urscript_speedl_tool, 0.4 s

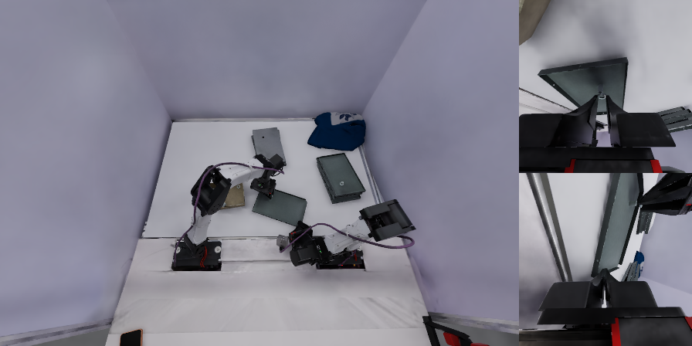R 181 948 278, -38 52 76, -5 -84 55, 0. L 49 923 412, 1 100 1, 45 -1 89, 18. Camera 969, 0 87 50, 100 0 0

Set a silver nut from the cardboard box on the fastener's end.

speedl(in_tool([0.000, 0.000, 0.000, 0.00, 0.00, 0.00]), a=5) # right
rq_move(255) # right
speedl(in_tool([-0.001, -0.004, 0.010, 0.02, 0.02, 0.02]), a=5) # left
rq_move(255) # left
